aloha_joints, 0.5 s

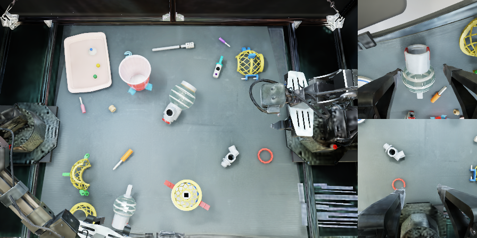R joints -1 -44 38 0 74 0, 1 -261 229, 0 35 -94, 100 1 0, 45. L joints -49 21 5 13 69 51, -273 162 68, 20 -10 -98, 27 96 -4, 59. Camera -207 -15 934, 27 -1 -96, 0 -100 1
[-0.853, 0.367, 0.094, 0.224, 1.201, 0.888, 0.99, -0.021, -0.764, 0.662, 0.001, 1.297, -0.004, 0.75]

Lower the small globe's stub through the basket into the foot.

[-0.820, 0.423, 0.008, 0.178, 1.272, 0.935, 0.99, -0.021, -0.764, 0.662, 0.001, 1.297, -0.004, 0.74]
